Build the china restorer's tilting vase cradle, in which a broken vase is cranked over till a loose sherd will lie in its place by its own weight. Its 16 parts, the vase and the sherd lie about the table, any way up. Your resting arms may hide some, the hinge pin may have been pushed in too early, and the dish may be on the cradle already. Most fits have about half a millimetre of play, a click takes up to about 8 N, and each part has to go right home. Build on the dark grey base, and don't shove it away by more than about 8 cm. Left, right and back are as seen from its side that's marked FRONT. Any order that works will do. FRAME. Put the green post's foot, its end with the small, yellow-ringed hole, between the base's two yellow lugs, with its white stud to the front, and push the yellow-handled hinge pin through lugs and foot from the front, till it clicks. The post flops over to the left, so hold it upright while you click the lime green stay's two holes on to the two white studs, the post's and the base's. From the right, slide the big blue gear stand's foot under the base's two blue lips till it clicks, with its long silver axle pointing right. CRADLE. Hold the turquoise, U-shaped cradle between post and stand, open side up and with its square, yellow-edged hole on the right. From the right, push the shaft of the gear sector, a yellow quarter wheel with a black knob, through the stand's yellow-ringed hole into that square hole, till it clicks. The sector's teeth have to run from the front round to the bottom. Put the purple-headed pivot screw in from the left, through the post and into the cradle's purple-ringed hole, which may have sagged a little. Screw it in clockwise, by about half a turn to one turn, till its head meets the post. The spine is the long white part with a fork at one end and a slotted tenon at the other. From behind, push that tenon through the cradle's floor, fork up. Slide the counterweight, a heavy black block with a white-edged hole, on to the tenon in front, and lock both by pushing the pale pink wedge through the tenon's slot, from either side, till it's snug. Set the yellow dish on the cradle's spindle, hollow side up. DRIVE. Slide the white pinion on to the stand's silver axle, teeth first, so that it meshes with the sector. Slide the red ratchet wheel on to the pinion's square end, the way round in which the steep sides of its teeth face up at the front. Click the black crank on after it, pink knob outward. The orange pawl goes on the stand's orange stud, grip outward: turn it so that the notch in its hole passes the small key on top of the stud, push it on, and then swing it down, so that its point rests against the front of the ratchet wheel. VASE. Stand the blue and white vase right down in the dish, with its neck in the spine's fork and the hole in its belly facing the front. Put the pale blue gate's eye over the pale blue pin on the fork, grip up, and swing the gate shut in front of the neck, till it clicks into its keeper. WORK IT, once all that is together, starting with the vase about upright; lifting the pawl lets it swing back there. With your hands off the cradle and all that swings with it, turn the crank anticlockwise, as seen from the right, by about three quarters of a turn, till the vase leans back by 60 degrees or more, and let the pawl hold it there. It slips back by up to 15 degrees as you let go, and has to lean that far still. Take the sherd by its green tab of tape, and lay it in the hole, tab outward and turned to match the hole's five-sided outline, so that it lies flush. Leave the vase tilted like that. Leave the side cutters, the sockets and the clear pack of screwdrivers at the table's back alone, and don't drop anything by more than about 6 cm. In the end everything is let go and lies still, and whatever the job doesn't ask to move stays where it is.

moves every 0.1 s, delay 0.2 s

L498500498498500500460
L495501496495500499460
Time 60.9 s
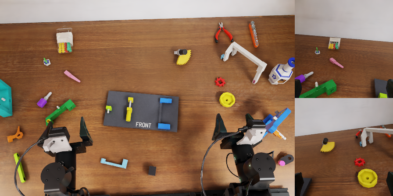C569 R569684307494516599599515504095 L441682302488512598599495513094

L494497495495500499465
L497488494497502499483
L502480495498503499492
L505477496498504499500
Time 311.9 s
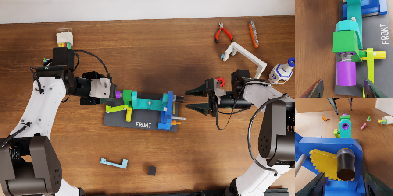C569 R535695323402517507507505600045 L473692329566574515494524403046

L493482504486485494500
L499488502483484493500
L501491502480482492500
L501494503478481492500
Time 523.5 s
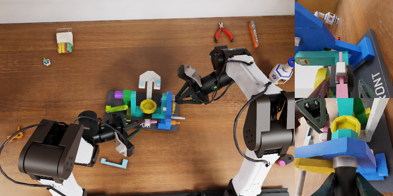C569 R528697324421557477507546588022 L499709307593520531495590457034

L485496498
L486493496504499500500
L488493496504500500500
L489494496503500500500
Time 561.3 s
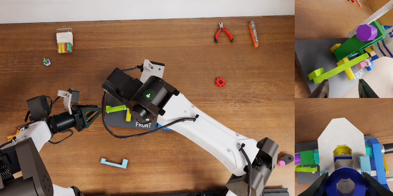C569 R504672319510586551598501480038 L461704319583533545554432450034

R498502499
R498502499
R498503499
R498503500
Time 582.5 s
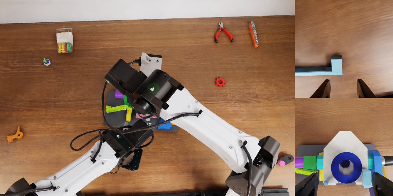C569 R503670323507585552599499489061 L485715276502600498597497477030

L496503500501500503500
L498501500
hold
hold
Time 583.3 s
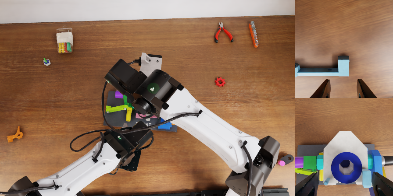C569 R503670323506585552599499489061 L483716276498600499597502477030

L498513499503499499500
L497511501
L499508503
L499509502
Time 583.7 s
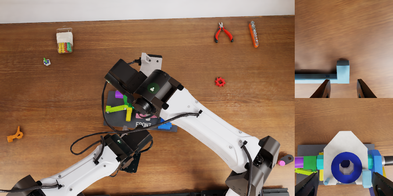C569 R503670323506585552599499489061 L483720276499600501597501477030

L498509501
L498509501
L498506501
L498505501
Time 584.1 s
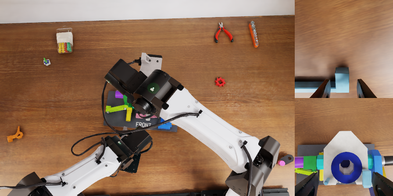C569 R503670323506585552599499489061 L483724276499600502597501478030

L499505501
L499506501
L499505501
L498503501
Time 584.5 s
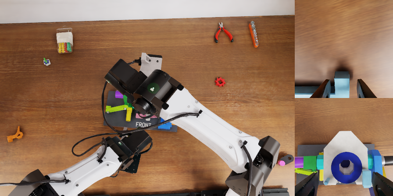C569 R503670323506585552599499489061 L483726276499600502597501478030

L499501501
hold
hold
hold
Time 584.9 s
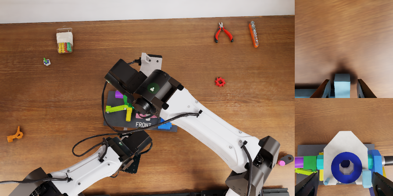C569 R503670323506585552599499489061 L483727276499600502597501478030

L499500501500500500475
L500500501500500500475
L500500501500500500491
L500500501500500500492
L500500501500500500492
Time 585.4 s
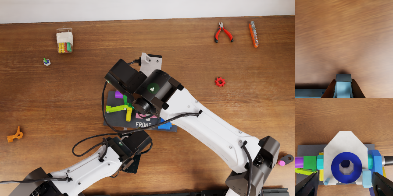C569 R503670323506585552599499489061 L483727276499600502597501478015

hold
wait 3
R511487497496500504500
R522474495492499507500
R533470499491498512500
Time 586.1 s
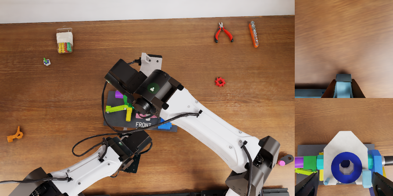C569 R503670323506585552599499489061 L483727276499600502597501478015

R537469508492498517500
R531478507493496516500
R530493502493493516500
R531506499493490517500
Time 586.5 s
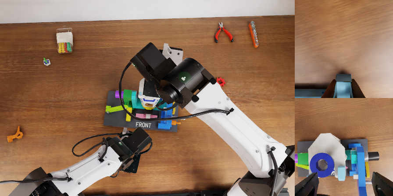C569 R515661324497589545599510487061 L483727276499600502597501478015

R524509497493490513500
R524508494497489515500
R524511492500488518500
R520511491499490515500
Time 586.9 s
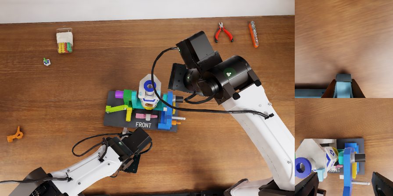C569 R527661325482589541596525489061 L483727276499600502597501478015

R518511488503489515500
R518515488506487517500
R516514487504490513500
R513515486507489513500
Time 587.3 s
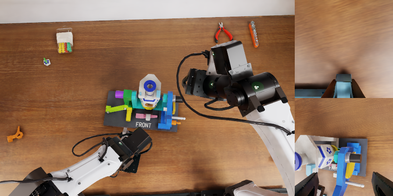C569 R536665323465583543591540496061 L483727276499600502597501478015

R512518486511488515500
R511517487507490512500
R508518485510490511500
R508522486514489512500
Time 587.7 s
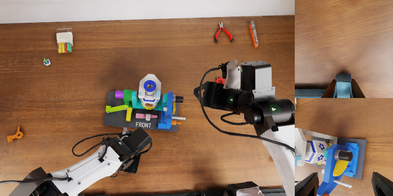C569 R545672319453574548585552504061 L483727276499600502597501478015

R508521484510491510500
R504523484511491508500
R502523486513491508500
R503526483511492507500
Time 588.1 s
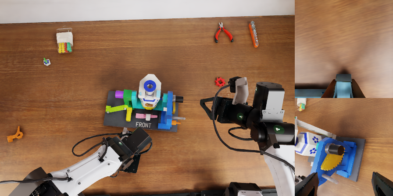C569 R549680315444563554580558516061 L483727276499600502597501478015

R501519487508493506500
R495514492507494505500
R492512496507495504500
R492513496504496504500
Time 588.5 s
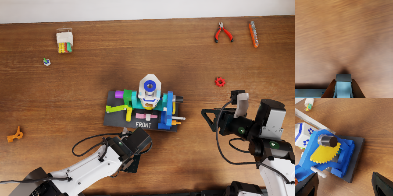C569 R551688311438553558576559527061 L483727276499600502597501478015

R493513497501497504500
R493510497500497504500
R493510497500497504500
R493510497500497504500
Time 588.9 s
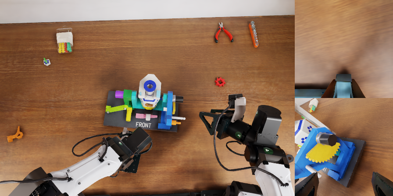C569 R550691311437547561575557533061 L483727276499600502597501478015

R493511497499497504500
R493511497498498504500
R494509497497498504500
R495507497497498503500
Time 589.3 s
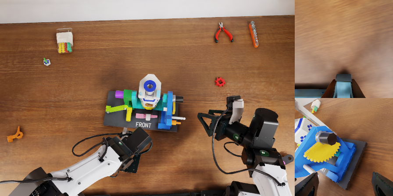C569 R549694311435544562574557536061 L483727276499600502597501478015

R496504497497498503500
R497503498497498503500
R497503498497498503500
R497503498497498502500
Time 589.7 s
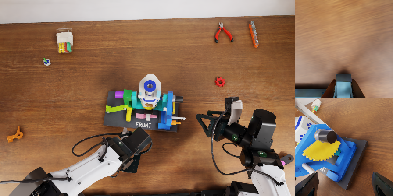C569 R548695311435544562573557537061 L483727276499600502597501478015

R498502498
hold
hold
hold
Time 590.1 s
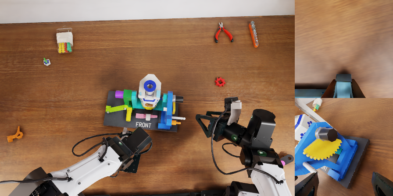C569 R548695310433544561572559537061 L483727276499600502597501478015

hold
L501483502
L503466504501500499490
L516448515507502493490
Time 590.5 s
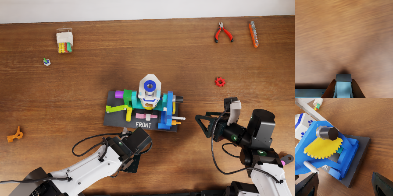C569 R547696310433544560571560536061 L483726276499600502597502478015

L530437529514505486490
L533432532516506484490
L530432528515507485490
L527434525517508484490
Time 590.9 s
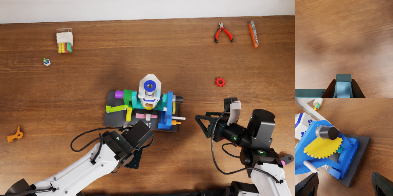C569 R547696310433544560571560536061 L487713280503600507597498476015

L526434524518509483490
L523438521519509484490
L523441521519509484490
L523445520520510484490
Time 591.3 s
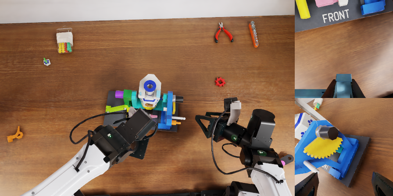C569 R547696310433544560571560536061 L495695289519596522594489469015

L523447520521510484490
L522448518522510484490
L521449516522509485490
L519451514522509486490
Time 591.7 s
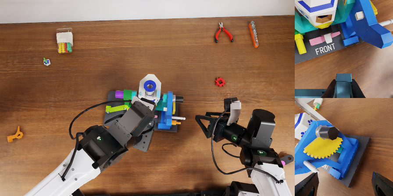C569 R547696310433544560571560536061 L502682297534585539589483459015

L517453513521509487490
L514457510521508488490
L512462508521508489490
L510469505521508490490
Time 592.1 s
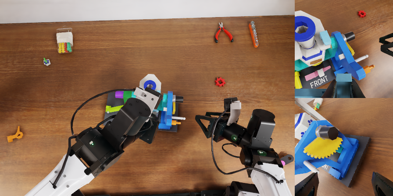C569 R547696310433544560571560536061 L508668305549567555584481448015

L509475504520508491490
L507482502520507492490
L507485500520507492490
L505494497520506493490
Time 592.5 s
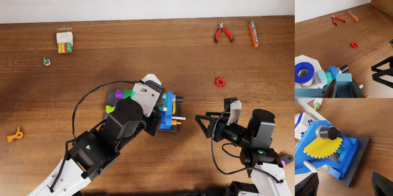C569 R547696310433544560571560536061 L513657311559544568579485441015

L503500495520506493490
L499512490520506494490
L496519487519505495490
L496517486512505499490
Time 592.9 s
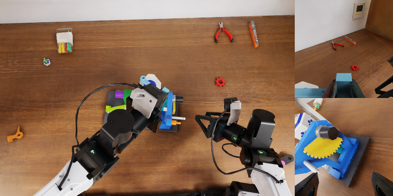C569 R547696310433544560571560536061 L514654314564518574576492436015

L498517487507505501490
L500511488506505500490
L501513489505505500490
L502515489503504501490
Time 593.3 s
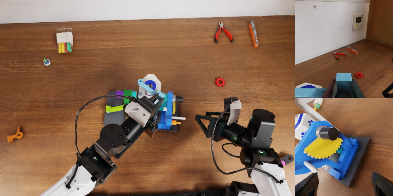C569 R547696310433544560571560536061 L512659313565504576576498435015

L502513490502504501490
L502510490502504500490
L502509490502504499490
L502510490502504500490
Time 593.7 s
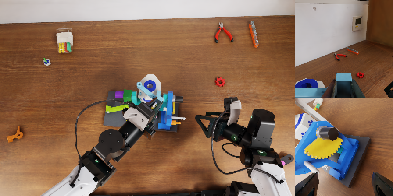C569 R547696310433544560571560536061 L511663312565501576576501435015

L502509491501504500490
L503505492501504500490
L503502492501504500490
L503501492501504500490
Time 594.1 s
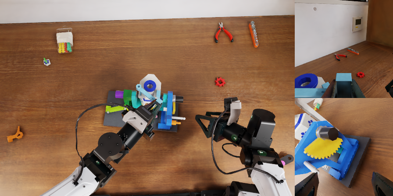C569 R547696310433544560571560536061 L511666311565499576576501435015

L503501492501504500490
L503500492500504500490
L504499493500504500490
L503497495501503500490
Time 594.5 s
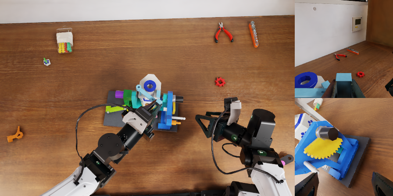C569 R547696310433544560571560536061 L511666311566499575575501434015

L502498496
L501499497
hold
hold
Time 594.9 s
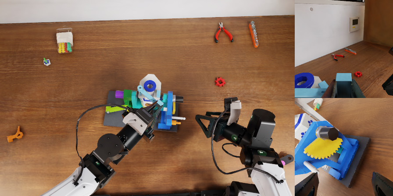C569 R547696310433544560571560536061 L511666310568498574574502432015

hold
hold
L500502499500501499490
L501504498501501497490
L502505498
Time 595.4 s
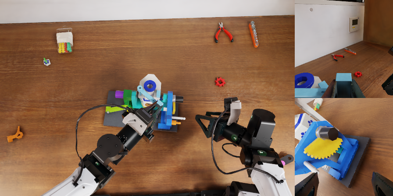C569 R547696310433544560571560536061 L511666309568498574574502432015

L502509500
L502510500
L502508500
L502506500
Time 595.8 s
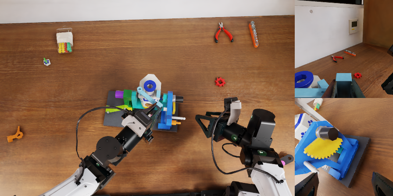C569 R547696310433544560571560536061 L511667309568496573573502432015

L502505501
L502503501
L503502501
L502501501
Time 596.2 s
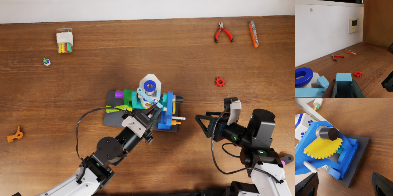C569 R547696310433544560571560536061 L511668309568496573573502432015

L502501500
hold
hold
hold
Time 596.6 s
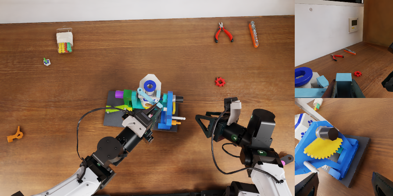C569 R547696310433544560571560536061 L511669309568496573573502432015

hold
hold
hold
L499501502
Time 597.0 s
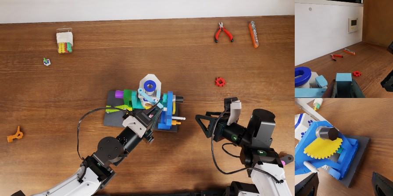C569 R547696310433544560571560536061 L512669309568496573573501432015

L498503503
L498504503
L498504502
L498503501
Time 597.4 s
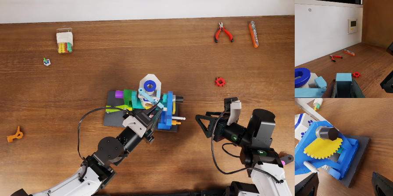C569 R547696310433544560571560536061 L512669309569495573573501431015

L497502501
L497502501
L497501501
L498501501
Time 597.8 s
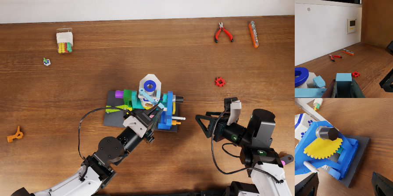C569 R547696310433544560571560536061 L512669309569496572572501431015

hold
hold
hold
L501501499
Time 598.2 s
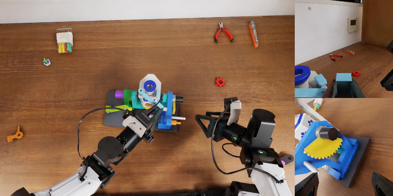C569 R547696310433544560571560536061 L512670309569496572573501431015

L502503498
L502503498
L501503499
L500502500
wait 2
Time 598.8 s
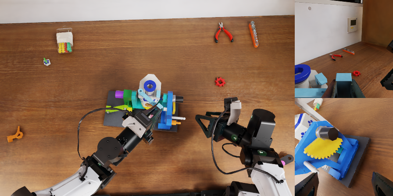C569 R547696310433544560571560536061 L511670309569496573573501431015

L501502500
L501504500
L501505500
L501504500
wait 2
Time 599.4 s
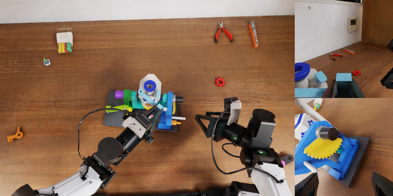C569 R547696310433544560571560536061 L512671309569496572573501431015

hold
L501503500
L501506500
L500509500
L500511500
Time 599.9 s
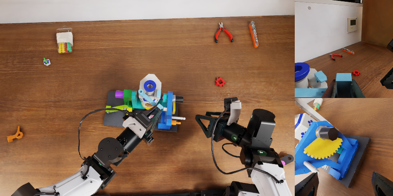C569 R547696310433544560571560536061 L512671309569495572573501431015

L500510500498500502490
L500510500497500502490
L500507500
L500506500
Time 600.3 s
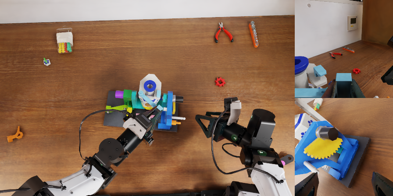C569 R547696310433544560571560536061 L512674309569496572573501431015

L500506499
L500506500
L500506500
L500506500
L500506499
L500506499
L500505499
L501505499
L501505499
L501505499
L500505499
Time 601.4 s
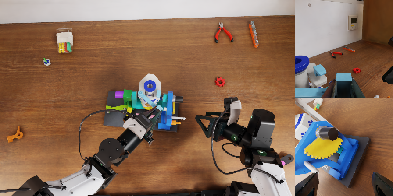C569 R547696310433544560571560536061 L511674309568496573573501432015

L500504500
L500504500
L500503500
L500503500
L500503500
L500503500
L500503500
L500503500
L500503500
L500502500
L500502500
L500502500
L501499501500498500490
L502496502501497499490
L504496505501492499490
L506496508501487499490
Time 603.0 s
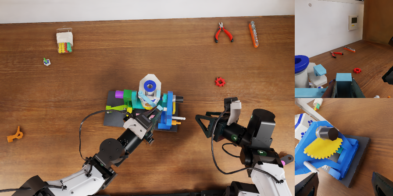C569 R547696310433544560571560536061 L512674309568496574574501432015

L506496511500483499490
L506496512500482499490
L503496510500487498490
L502496509500488498490
